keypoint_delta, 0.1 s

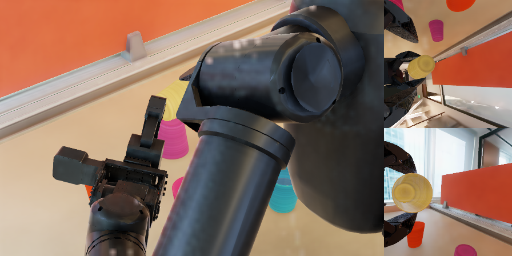R -19 656 1049, -100 4 7, 5 100 5, 73. L -62 648 951, 12 8 99, 18 -98 6, 91. Camera 878, 0 57 82, 100 0 0

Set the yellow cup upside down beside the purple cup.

R495499498503535506497454499 L503503503491489499503500502
